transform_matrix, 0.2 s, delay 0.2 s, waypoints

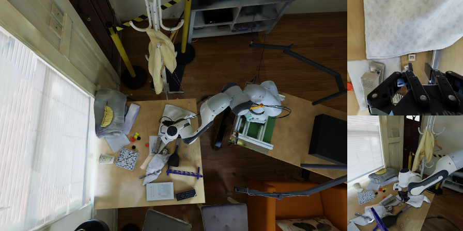R 561 449 66, 0 -1 -100, -97 -23 1, 32. Camera 494 621 1552, 8 -23 -97, -94 -34 0
matrix: 0.231 -0.973 -0.004 0.561 -0.973 -0.231 -0.011 0.449 0.010 0.006 -1.000 0.066; gripper: 0.032

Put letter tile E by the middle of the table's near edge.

matrix: 0.221 -0.975 0.000 0.568 -0.975 -0.221 -0.002 0.452 0.002 0.000 -1.000 0.040
